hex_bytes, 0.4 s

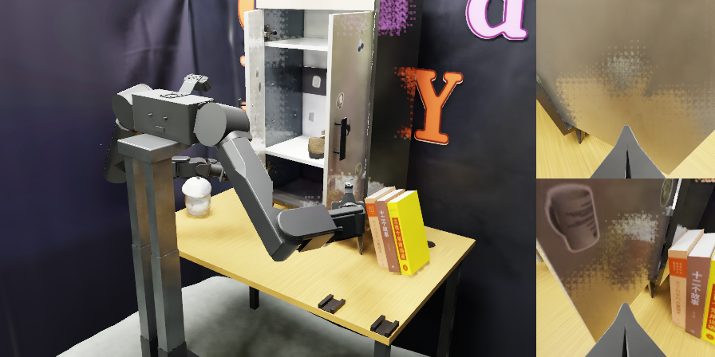R 247 666 1537, 1 26 96, 100 1 -1, 0. L -101 673 1898, 94 26 23, 24 0 -97, 0. Camera 952, 0 34 94, 100 0 0

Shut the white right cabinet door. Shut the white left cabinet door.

89182FA1F8CF8407ADFFF800800800800800800FFF
